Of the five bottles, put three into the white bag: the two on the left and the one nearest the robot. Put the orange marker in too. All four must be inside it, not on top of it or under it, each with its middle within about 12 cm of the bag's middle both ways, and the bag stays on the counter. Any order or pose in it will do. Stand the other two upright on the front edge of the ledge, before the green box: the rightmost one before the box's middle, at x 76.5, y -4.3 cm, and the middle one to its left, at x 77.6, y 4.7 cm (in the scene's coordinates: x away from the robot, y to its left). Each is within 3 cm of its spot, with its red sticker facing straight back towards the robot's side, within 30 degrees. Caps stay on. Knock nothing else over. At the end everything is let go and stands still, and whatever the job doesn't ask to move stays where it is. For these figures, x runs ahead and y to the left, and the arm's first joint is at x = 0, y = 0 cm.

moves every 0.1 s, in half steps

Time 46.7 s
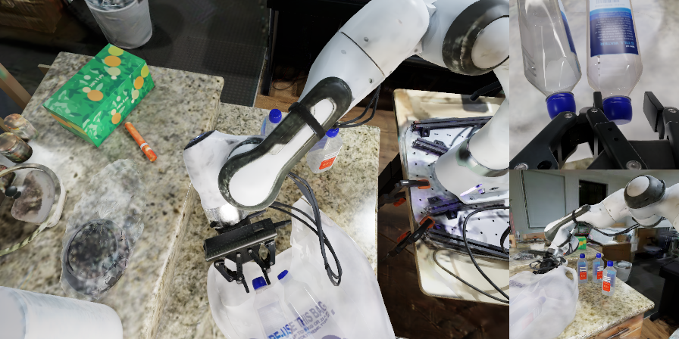C563 R501689273533568435407513466045e579591360

R483362548534490513500
R490368569540488516500
R501406588540488516500
R510438602536490514500
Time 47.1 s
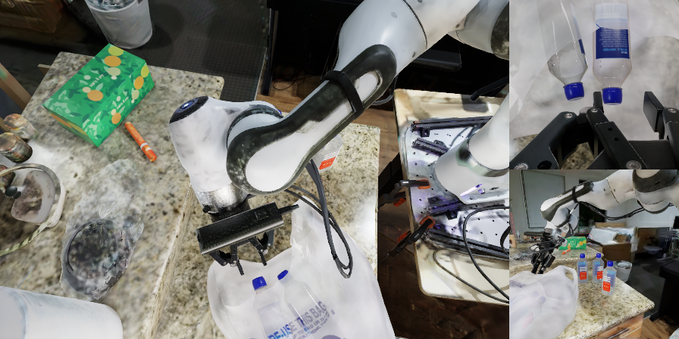C563 R499670281528582450407510464045e587579356

R516464606532490513500
R523476608530490511500
R530476608530488511500
R532470604529486512500
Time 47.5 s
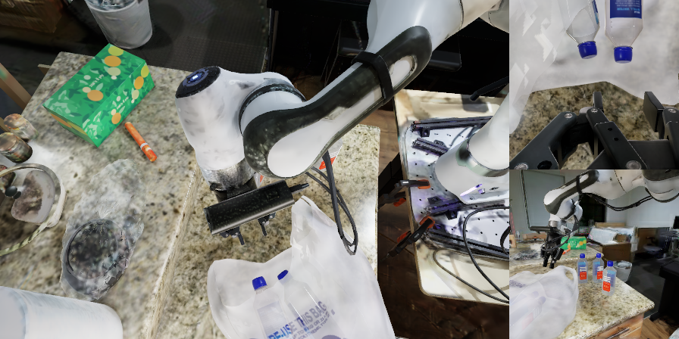C563 R499666293523590463408509463045e593572355

R535466604528484515507
R535462604528482515507
R534466599526480515507
R534468599524480516508
